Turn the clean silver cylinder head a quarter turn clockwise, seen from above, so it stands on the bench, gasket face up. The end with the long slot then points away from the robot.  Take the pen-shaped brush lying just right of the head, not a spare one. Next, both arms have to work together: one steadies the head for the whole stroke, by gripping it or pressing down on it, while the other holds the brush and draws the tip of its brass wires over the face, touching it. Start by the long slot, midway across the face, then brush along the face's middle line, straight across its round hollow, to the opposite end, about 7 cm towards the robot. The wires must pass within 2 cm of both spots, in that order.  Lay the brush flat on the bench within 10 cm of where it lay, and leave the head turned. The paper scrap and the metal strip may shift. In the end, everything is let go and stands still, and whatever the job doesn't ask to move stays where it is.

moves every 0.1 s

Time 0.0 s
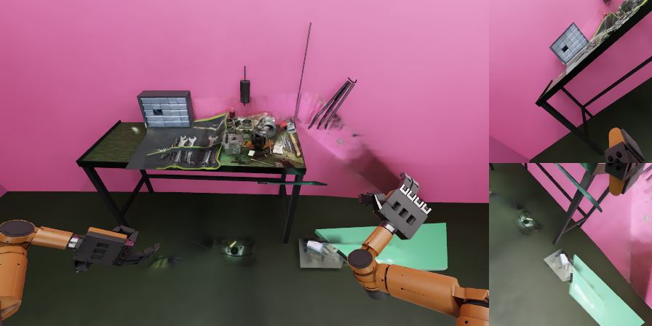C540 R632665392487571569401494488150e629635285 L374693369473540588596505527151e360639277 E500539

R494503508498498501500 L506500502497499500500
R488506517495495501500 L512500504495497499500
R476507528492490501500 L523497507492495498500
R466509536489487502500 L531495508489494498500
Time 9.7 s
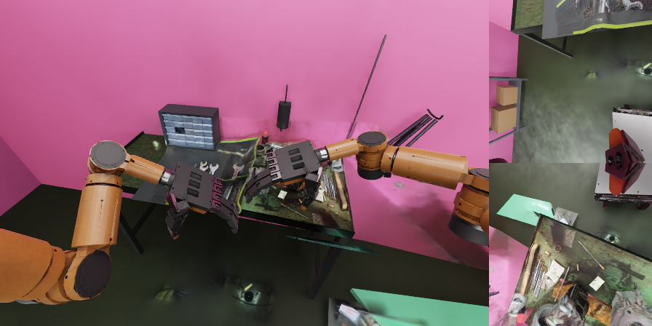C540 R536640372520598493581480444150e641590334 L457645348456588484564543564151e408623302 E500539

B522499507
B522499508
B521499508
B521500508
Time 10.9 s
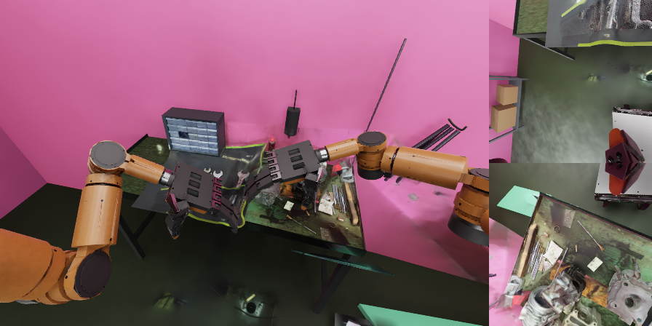C540 R536640372520598493581480444150e641590334 L457645348456588484564543564151e408623302 E500539

B521499508
B521500508
B522500508
B522500508
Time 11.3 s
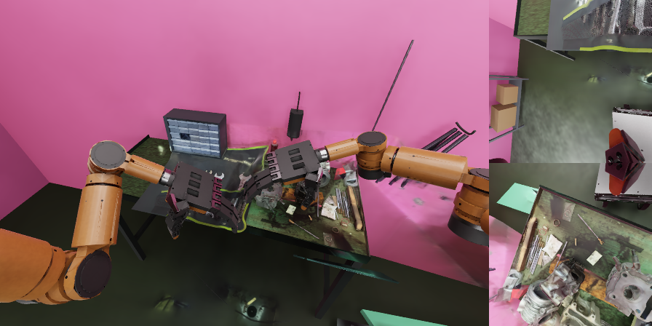C540 R536640372520598493581480444150e641590334 L457645348456588484564543564151e409623302 E500539

B522499508
B522499507
B521499507
B521499508
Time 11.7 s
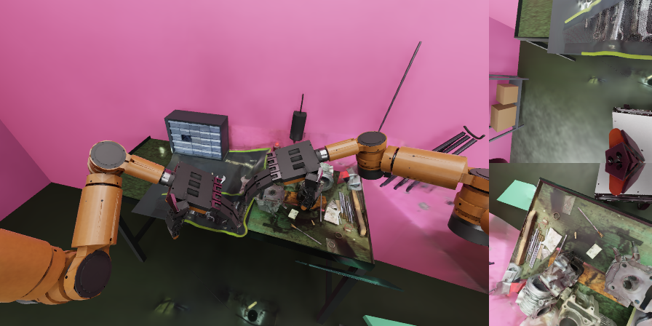C540 R536640372520598493581480444150e641590334 L457645348456588484564543564151e408623302 E500539

B521499508
B521499508
B522499508
B522499508
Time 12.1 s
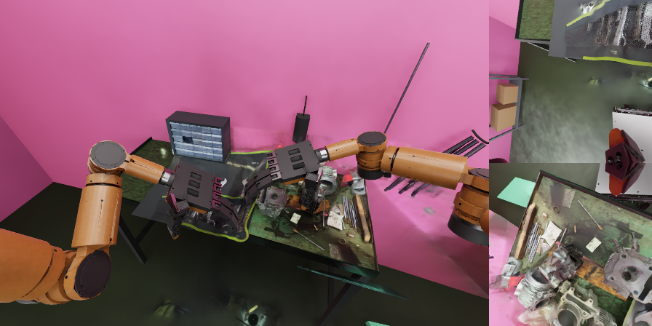C540 R536640372520598493581480444150e641590334 L457645348456588484564543564151e409623302 E500539

B522499507
B522499507
B521499508
B521500508
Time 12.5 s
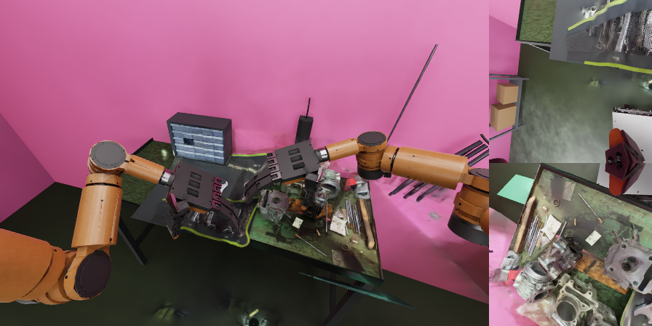C540 R536640372520598493581480444150e641590334 L457645348456588484564543564151e408623302 E500539

B521500508
B522500508
B522499507
B522499507
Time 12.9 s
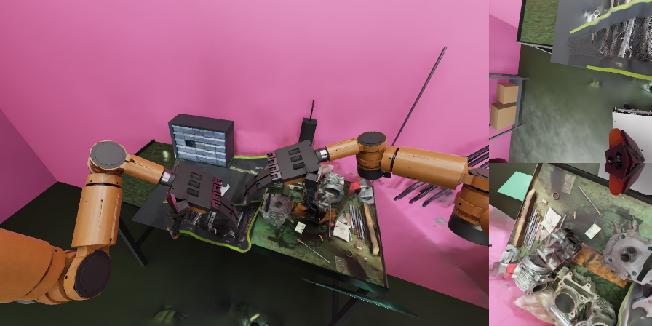C540 R536640372520598493581480444150e641590334 L457645348456588484564543564151e408623302 E500539

B522499508
B522499507
B521499508
B521499508
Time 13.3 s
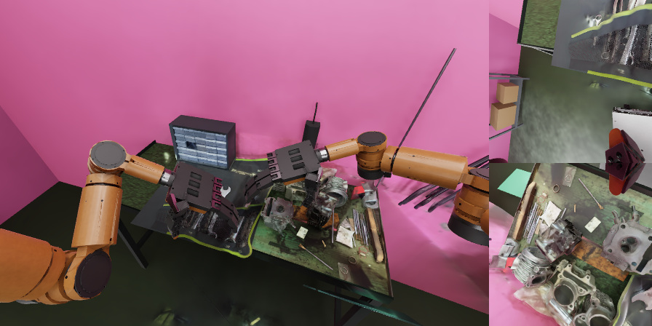C540 R536640372520598493581480444150e641590334 L457645348456588484564543564151e409623302 E500539

B521499508
B521499508
B522499507
B522499508
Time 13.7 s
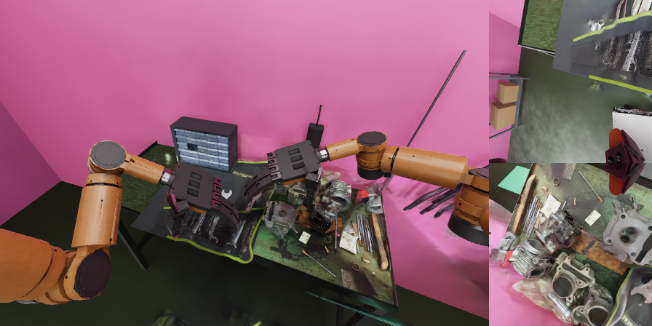C540 R536640372520598493581480444150e641590334 L457645348456588484564543564151e408623302 E500539

B522499508
B522499507
B522499507
B522499507
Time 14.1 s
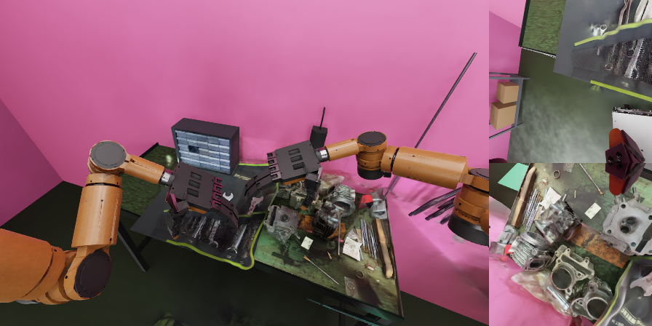C540 R536640372520598493581480444150e641590334 L457645348456588484564543564151e408623302 E500539

B517500506
B511500504
B507501503
hold
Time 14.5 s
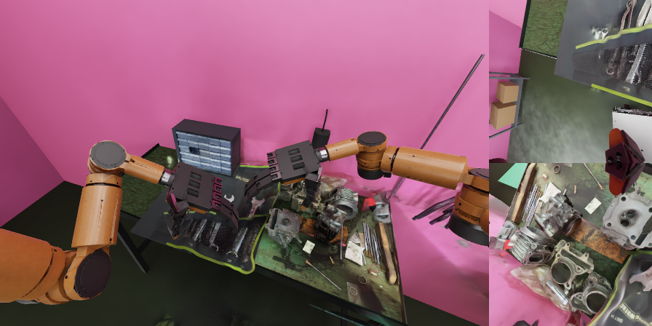C540 R536640372520598493581480444150e641590334 L457645348456588484564543564151e409623302 E500539

hold
hold
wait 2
R504506500
R508512501
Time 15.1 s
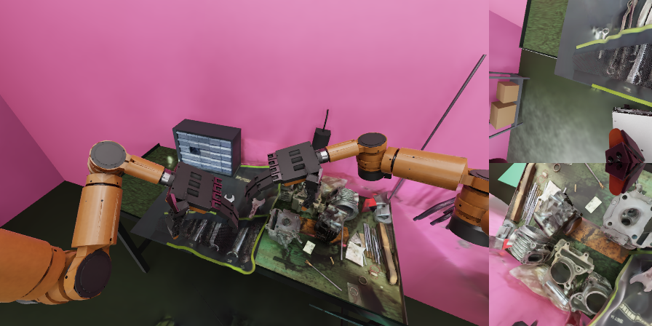C540 R537641372520598493581480445150e641591333 L457645348456588484564543564151e409623302 E500539

R514521501
R518527501
R514523501
R510516500e501513492
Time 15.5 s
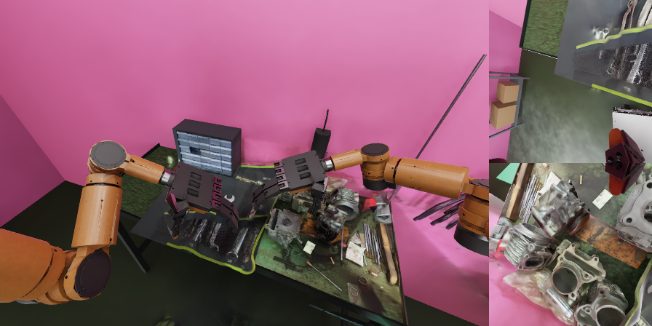C540 R543651372520598493581480445150e643595330 L457645348456588484564543564151e409623302 E500539

R505508500e500510495
hold
hold
hold
R500505500
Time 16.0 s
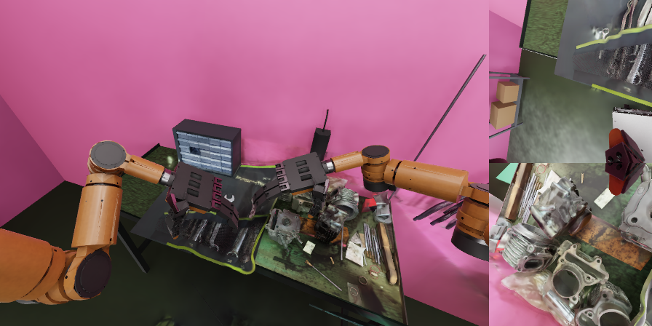C540 R544653372520598493581480444150e643598329 L457645348456588484564543564151e409623302 E500539

R500510500
R500519499
R500528499
R500529499
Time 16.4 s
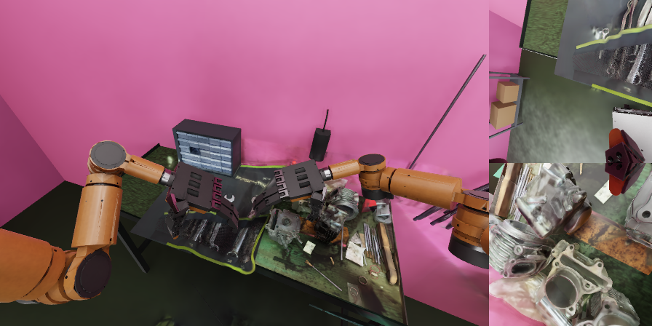C540 R544662372520598494581480444150e640602328 L457645348456588484564543564151e409623302 E500539

R500528499
R499521499
R499515499
R500509500500500501460
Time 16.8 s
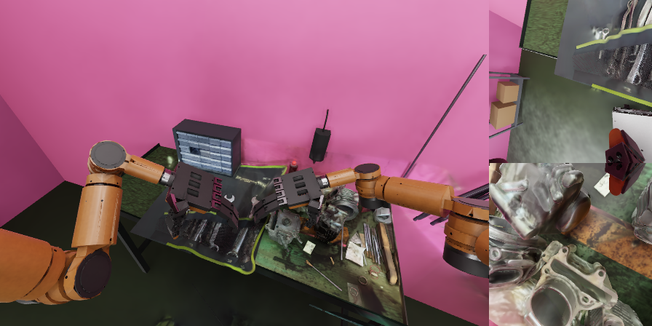C540 R544670372520598493581480444131e636605326 L457645348456588484564543564151e409623302 E500539

R500503499500500501460
R500501499500500500478
R500500500500500500479
R500500501500500500495
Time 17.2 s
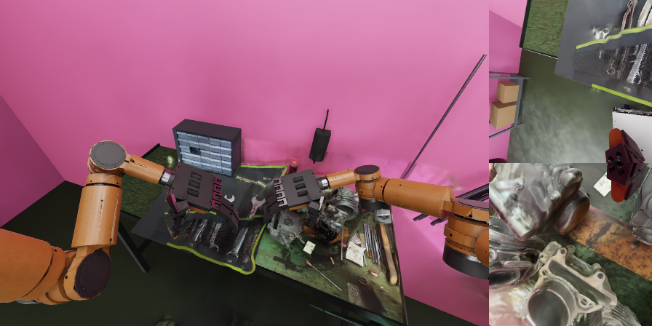C540 R544671372519598493581480445090e636606325 L457645348456588484564543564151e409623302 E500539

hold
hold
hold
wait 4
R500498500
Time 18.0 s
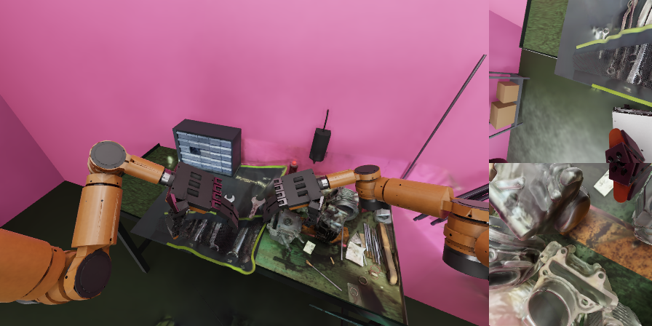C540 R544671372519598493581480445091e636606325 L457645348456588484564543564151e408623302 E500539

R500497500
R501495499500503500500
R501494497500507500500
R502496494500514500500
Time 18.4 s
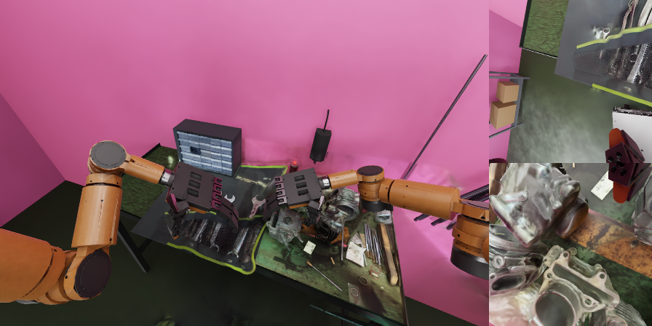C540 R544669372519598492575480437091e642607323 L457645348456588484564543564151e409623302 E500539

R503498492500520500500
R505501490499522500500
R503501488499523500500
R502501488500522500500
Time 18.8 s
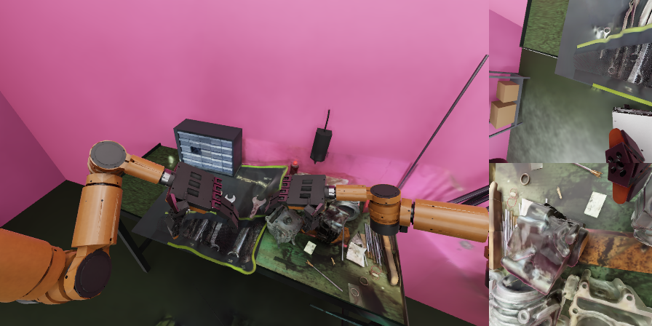C540 R545668368515598485549480415091e654612313 L457645348456588484564543564151e409623302 E500539

R501501488500521500500
R500501488499522500500
R498501487499522501500
R497501487500523500500
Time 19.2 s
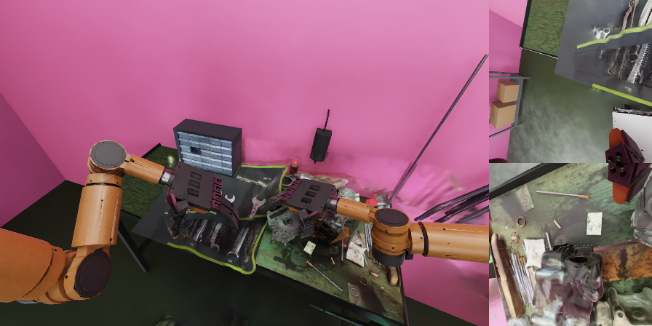C540 R545668365509598481515480403091e654617306 L457645348456588484564543564151e409623302 E500539

R495500487500523500500e477518489
R493500486499521501500e471519488
R493500488499521501500
R492500489500522501500
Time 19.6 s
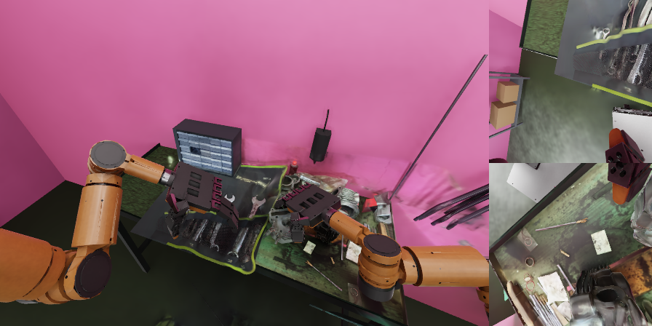C540 R544668360502598480480480404091e641625300 L457645348456588484564543564151e409623302 E500539

R492500490500523500500
R490500489499522501500
R489500490499521501500
R491501493500519500500
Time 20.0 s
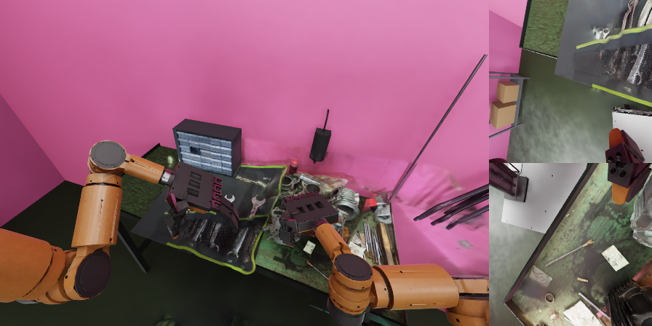C540 R541669357494598480449480417091e620631294 L457645348456588484564543564151e409623302 E500539

R491501494500517500500
R494504496500509500500e478496502
R496505499500503501500e494496508
R500504501
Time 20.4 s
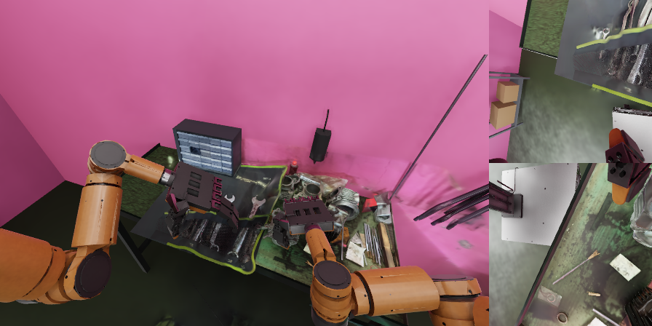C540 R539670356491598481438479424091e611630293 L457645348456588484564543564151e409623302 E500539

hold
R499501500500500500540
R499500500500500500540e500498505
R500500500500500500532e501498505
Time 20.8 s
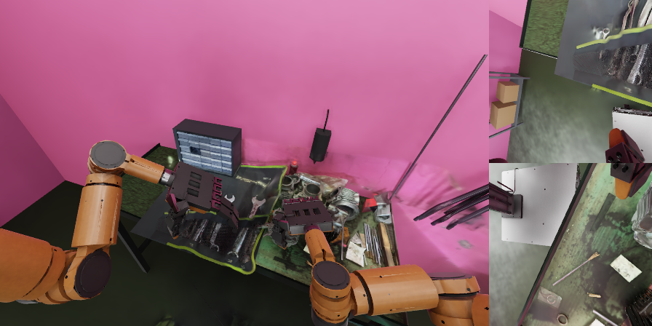C540 R539671355491598480438479424136e611629294 L457645348456588484564543564151e409623302 E500539

R500500500501500500522
R500500500500500500508
hold
hold
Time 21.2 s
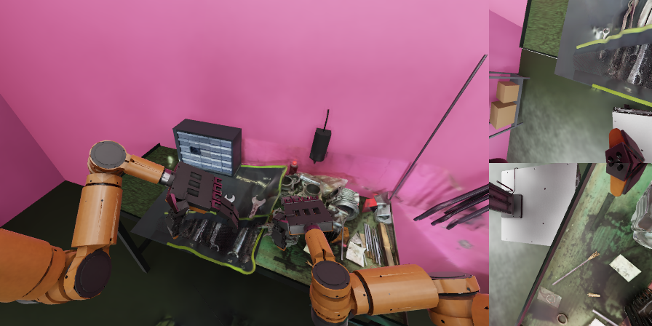C540 R539671356491598481438479424150e611629294 L457645348456588484564543564151e409623302 E500539

hold
hold
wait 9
R501493500
R501486499
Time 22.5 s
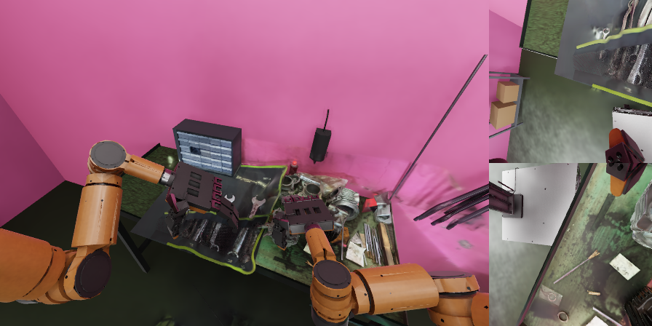C540 R539669355491598481438479424150e611629295 L457645348456588484564543564151e409623302 E500539

R501475498
R503465497
R509473486499497500480e507496511
R514484476498494499480e517500507
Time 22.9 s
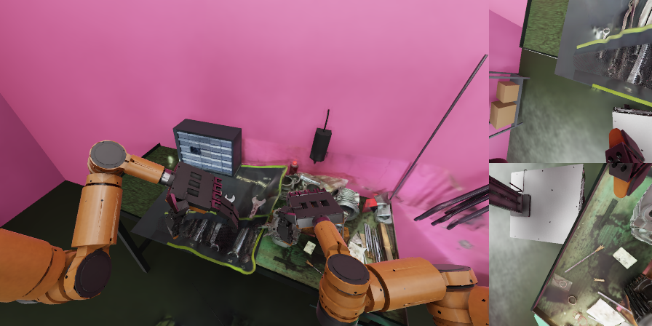C540 R542657351493598479440479422130e613628297 L457645348456588484564543564151e409623302 E500539

R521494467498492498500
R526502459497492498500
R528505457496492498500
R527504456496491498500
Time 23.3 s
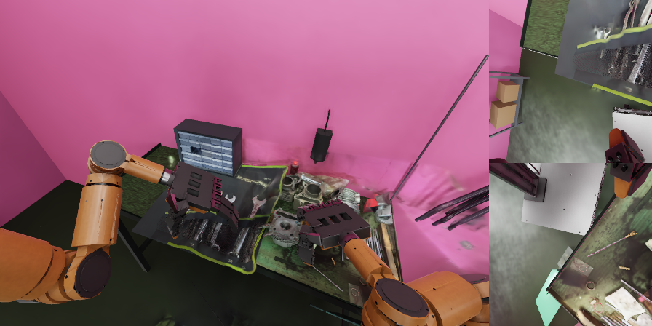C540 R553656333499597474450477416131e625631289 L457645348456588484564543564151e409623302 E500539

R527504456496491498500
R527505457496491498500e535514420
R527507458497492498500e532506351
R530512455495495498500
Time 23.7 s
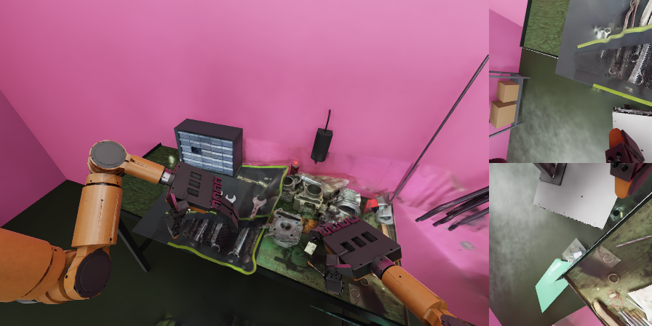C540 R563657315506596472463476410131e639632253 L457645348456588484564543564151e409623302 E500539

R530519459495495497500
R531526462495497498500e529455432
R526525468496496498500e539470475
R523525471497496497500
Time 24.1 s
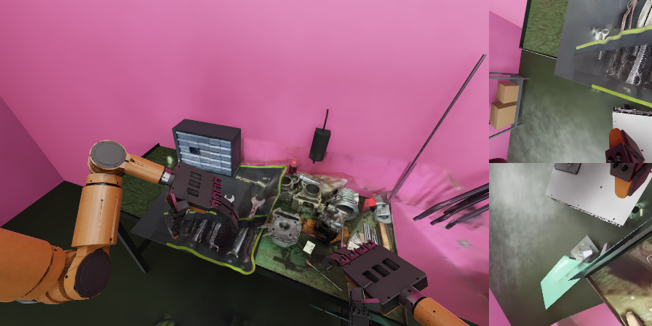C540 R575667300509594467468472410131e650617221 L457645348456588484564543564151e409623302 E500539

R516518481499497498500
R511512488499497499500
R506506494
R502501498
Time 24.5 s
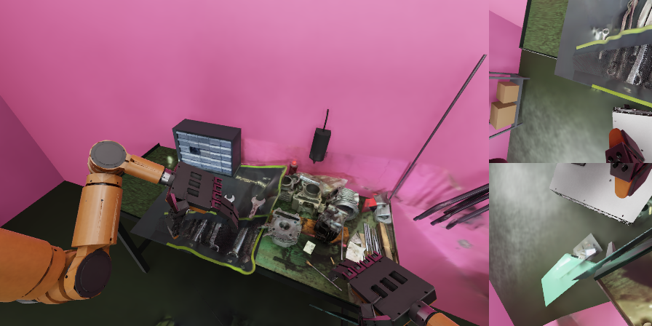C540 R578671296512593466471471409131e659612222 L457645348456588484564543564151e409623302 E500539

hold
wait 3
R501504500
R502508500
R502513501
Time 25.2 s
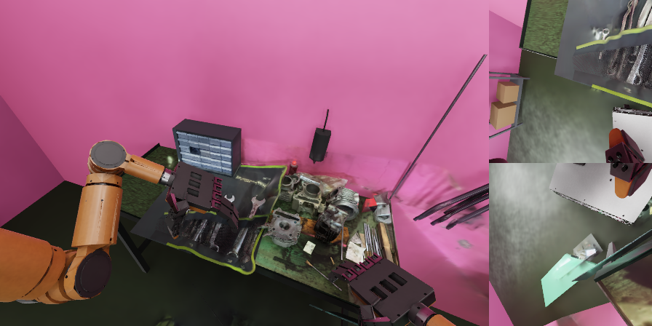C540 R579674295511593466471471409131e659612222 L457645348456588484564543564151e409623302 E500539

R502517501
R502515501e499501500
R501513500e497501498
R502509501500499499500
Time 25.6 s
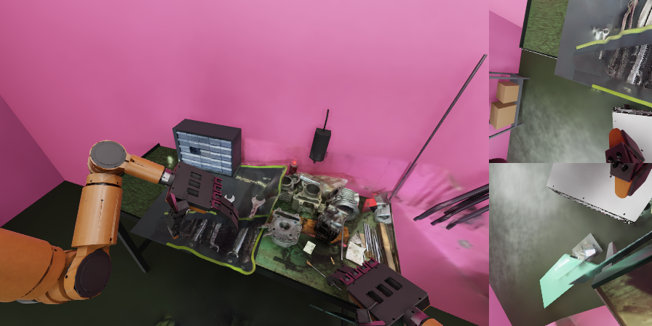C540 R579680296512593466471471409131e660613224 L457645348456588484564543564151e409623302 E500539

R503505503500498498500
R509502507501494497500
R515500511501489496500
R518499515501487495500
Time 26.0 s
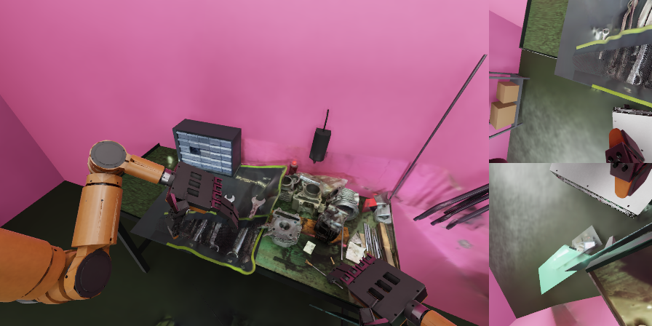C540 R584681299521593469481473406131e666612228 L457645348456588484564543564151e409623302 E500539

R519499517502486495500
R519499518502485495500
R519498519502484495500e526489524
R518497519502485495500e525488526
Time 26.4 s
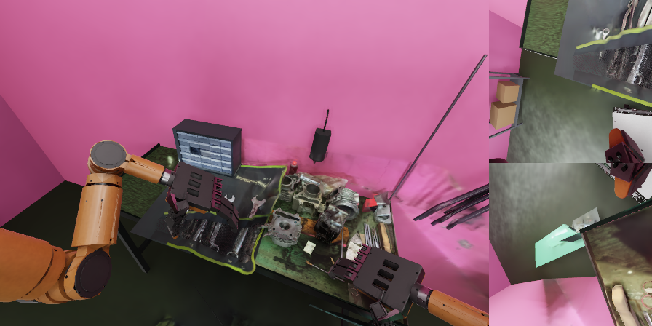C540 R592680307535591478502476403131e678608239 L457645348456588484564543564151e409623302 E500539

R518498519502486495500
R516497519502486495500
R517497520502486494500
R515497518502487495500
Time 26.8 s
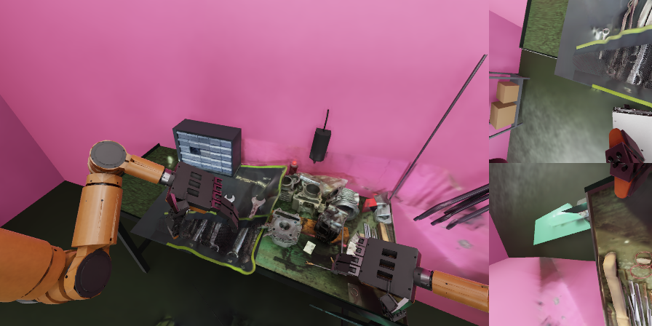C540 R599679314545589489521478405131e688601254 L457645348456588484564543564151e408623302 E500539

R512497516501489496500
R507492510501494498500
R503487504501498499500
R501482501e503479509
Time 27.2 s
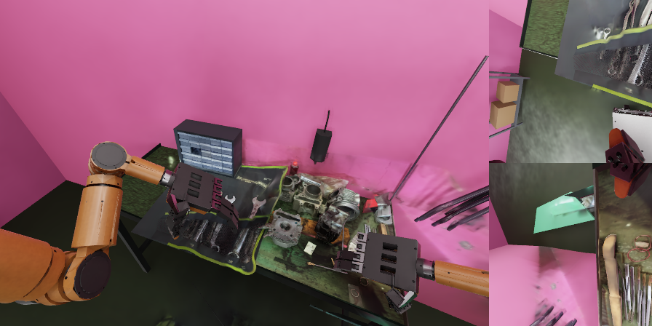C540 R601677318548587494528478407131e692597262 L457647348456589485564543564151e408624301 E500539

R500476501
R501480501
R500486500 L500502499
R500493500 L500506500
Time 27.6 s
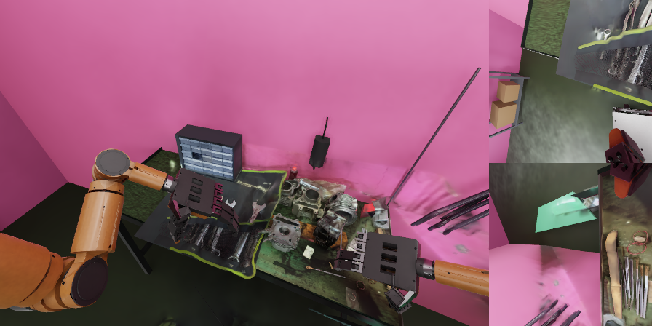C540 R601677318549587494528478407131e692596263 L457651348456588484564543563151e407625299 E500539

R500498500 L500507500
L500508500
Re501498504 L500506500
Re501498504 L500504500
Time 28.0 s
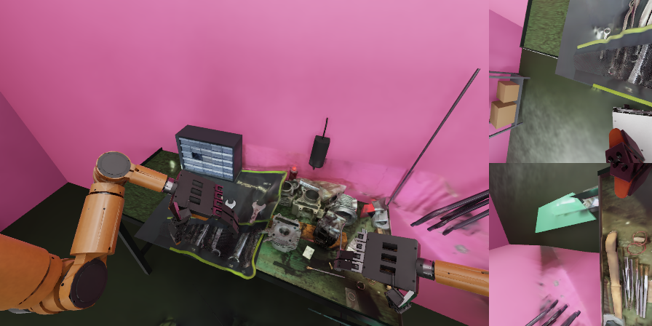C540 R601677318548587494528478407131e693595264 L457653348456588484564543564151e407626298 E500539

L500502500
hold
hold
hold
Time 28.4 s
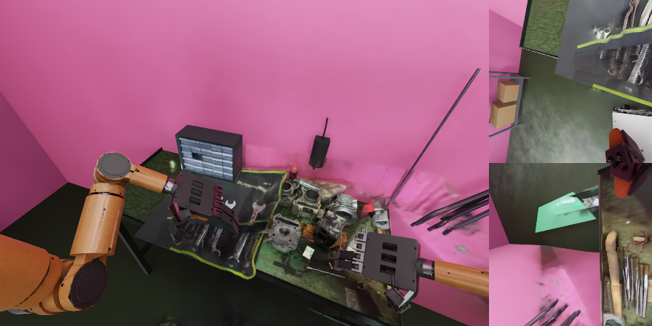C540 R601677318548587494528478407131e693595264 L457653348456588484564543564151e407626298 E500539

hold
hold
R499495501503503500520
R497491501506507501520
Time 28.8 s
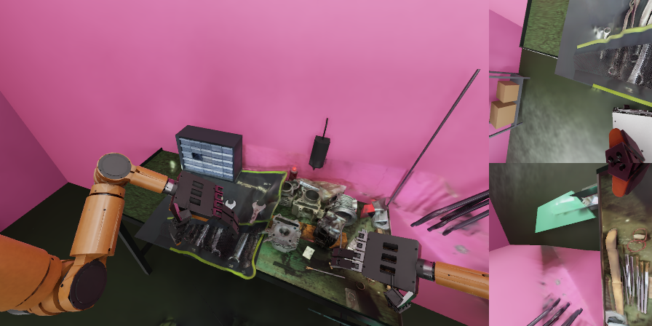C540 R601676319548587496525481405147e690598260 L457654348456588485564543564151e407626298 E500539

R493486500512514502506
R492482501517520501500
R487485502518522502500
R482489505519523503500
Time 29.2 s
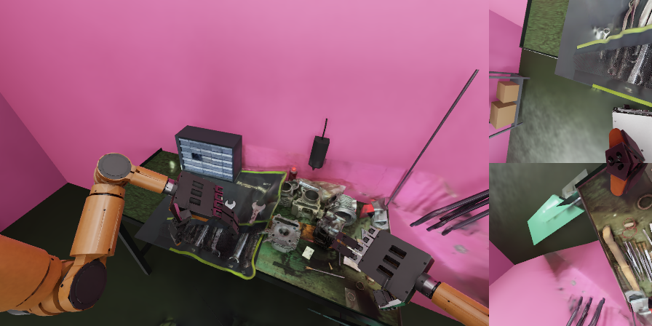C540 R597669321547588505495509400150e675611241 L457654348456588484564543564151e407626298 E500539

R479491508521524503500
R478494509520525503500
R478493509520523502500
R478493509519521502500
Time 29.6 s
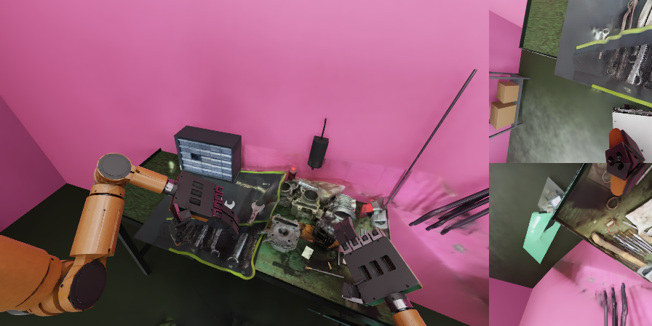C540 R589666325548586516459538417150e646626236 L457654348456588484564543564151e407626298 E500539

R483494509520522502500
R486496508521523502500
R492497506519521502500e437514547
R498498504518521502500e444509571
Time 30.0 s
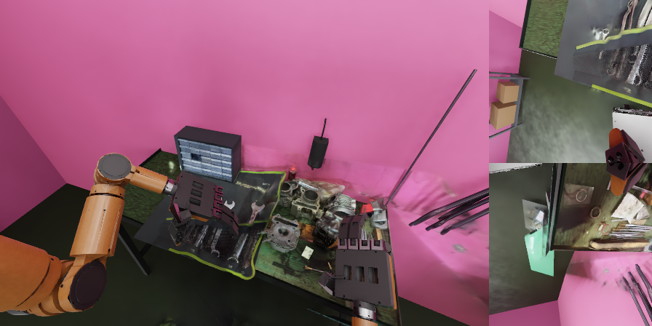C540 R587666327552582523433556451150e618634249 L457654348456588484564543564151e407626297 E500539

R497496505514514501500
R497494505510508499500
R497497502505503499500
R498497501
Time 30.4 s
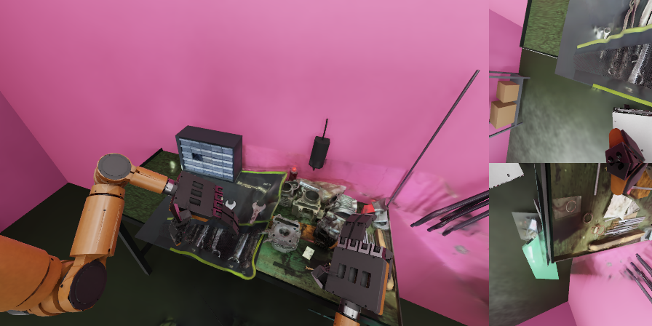C540 R586665328556579526429561466150e606634265 L457654348456588484564543564151e407626298 E500539

hold
hold
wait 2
Re503504502 Le500502501
Re505507503 Le501504502
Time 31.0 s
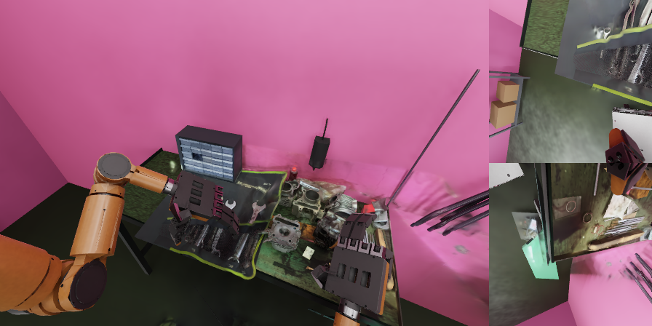C540 R586664328556579526429562466150e606634265 L457653348456588484564543564151e407626298 E500539

Re505509503 Le501506502
Re506510504 Le501506504
Re506510504 Le501506503
R500498500e506510505 Le502506504
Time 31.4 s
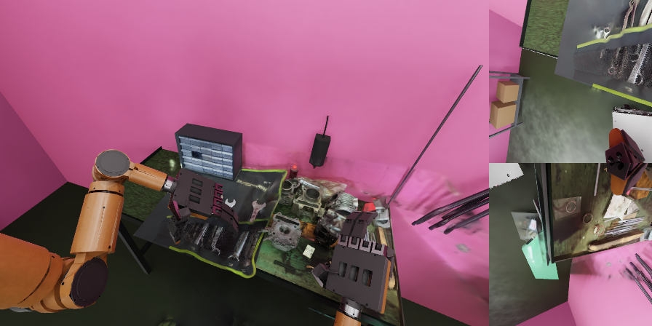C540 R586661328556579526429562466150e607634266 L457651348456588484564543564151e407625299 E500539

Re506510505 Le502506504
R500497500e507510505 L500497500e503505505
Re506510505 Le502505504
R500496500e506510505 L500497500e502505505
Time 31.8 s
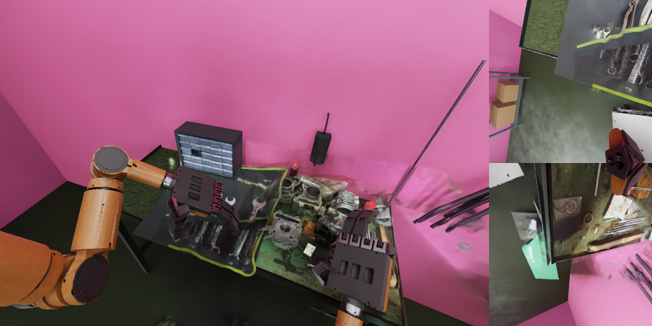C540 R586659328556579526429562466150e608634268 L457648348456588484564543564151e408624300 E500539

R501498500e505510505 Le502505504
R500496500e506510505 L500497500e503505505
Re505510505 L500498500e502505504
R500497500e505510506 L500497499e503505505
